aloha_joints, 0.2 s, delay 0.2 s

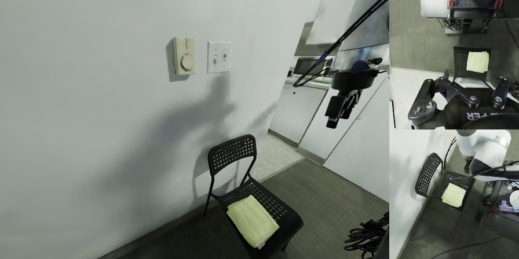R joints 6 -12 -8 -135 -8 114 0, 430 -42 294, -16 -11 -98, -1 99 -11, 89. Camera 334 547 492, 76 -41 -51, -48 -88 -1
[0.108, -0.202, -0.146, -2.349, -0.133, 1.989, 0.003, 1.00]

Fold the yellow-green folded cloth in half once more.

[0.248, 0.335, -0.085, -2.121, -0.329, 2.282, 0.421, 1.00]
